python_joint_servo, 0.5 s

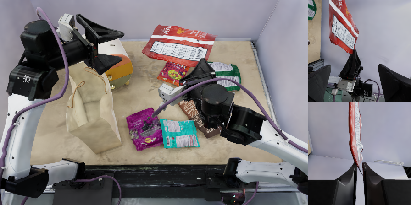R joints 64 56 68 -20 50 -90, 254 -137 438, 97 24 -11, 7 14 99, 9. L joints -16 70 97 -40 34 -80, 272 104 498, 63 -75 -20, 10 -18 98, 84. Camera -171 0 972, 48 0 -87, -1 -100 0
right.servo_j([1.115, 0.981, 1.188, -0.351, 0.867, -1.570])
right.gripper.move(0.009)
left.servo_j([-0.272, 1.225, 1.700, -0.703, 0.587, -1.401])
left.gripper.move(0.084)

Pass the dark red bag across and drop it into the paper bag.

right.servo_j([1.122, 0.969, 1.219, -0.249, 0.882, -1.575])
right.gripper.move(0.004)
left.servo_j([-0.275, 1.220, 1.690, -0.706, 0.581, -1.402])
